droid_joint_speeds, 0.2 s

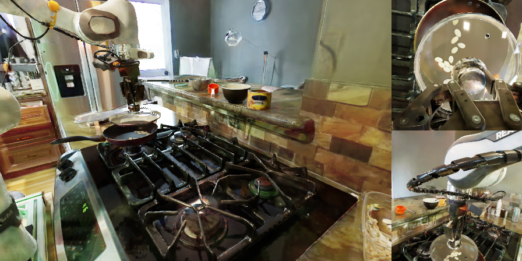R joints -52 -42 71 -131 42 110 -13, 417 229 180, -1 0 -100, -16 99 0, 44. Camera 177 -539 384, 52 77 -36, 83 -56 -2

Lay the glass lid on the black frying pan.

[-0.01, -0.04, 0.00, -0.01, 0.03, -0.02, -0.03, 0.95]
